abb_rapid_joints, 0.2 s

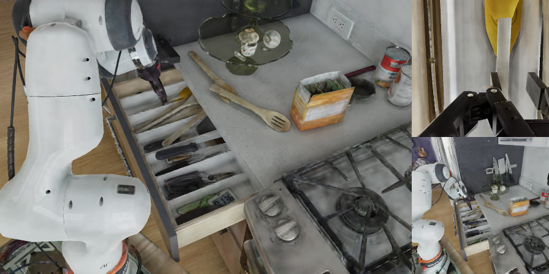R joints 43 36 -6 -107 -19 144 -104, 534 357 -102, 18 -18 -97, -41 -91 9, 32. Camera -99 -367 762, 51 42 -75, 65 -76 1
MoveAbsJ [42.8,35.9,-6.1,-107.2,-18.8,144.3,-103.7], vmax, fine, tool0;
g_MoveTo 31.6;

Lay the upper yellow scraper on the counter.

MoveAbsJ [42.8,36.6,-6.3,-107.2,-19.1,146.4,-103.2], vmax, fine, tool0;
g_MoveTo 31.0;
